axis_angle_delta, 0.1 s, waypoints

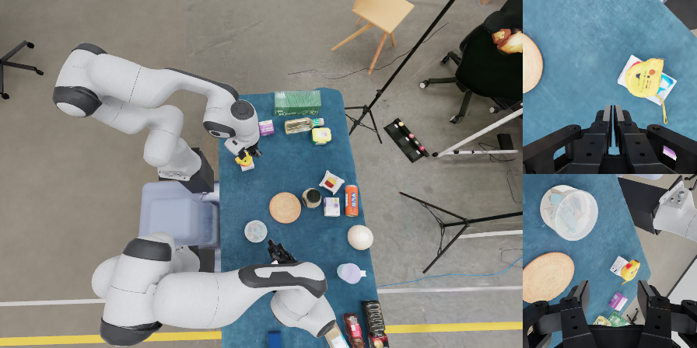R 414 -191 267, -33 69 -64, -64 34 69, 46. L 337 195 248, 4 -3 -100, -67 74 -5, 3. Camera 357 -209 1258, 2 29 -96, 100 -6 0

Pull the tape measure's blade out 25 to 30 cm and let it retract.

right rotation: -0.50 -0.48 0.72 1.0; gripper: 4.6
left position: -0.5 0.9 -2.6; rotation: -0.19 -0.50 0.85 0.3; gripper: 4.5
